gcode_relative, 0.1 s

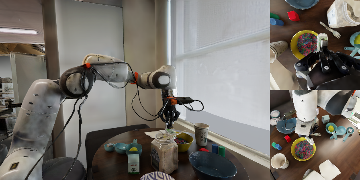R 661 15 147, 2 -3 -100, -96 26 -2, 13. Camera 158 -562 416, 44 89 -7, 90 -44 -2

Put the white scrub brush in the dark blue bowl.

G91 G1 X4.8 Y-11.6 Z2.0 A-0.2 B0.0 C0.7 S0.0
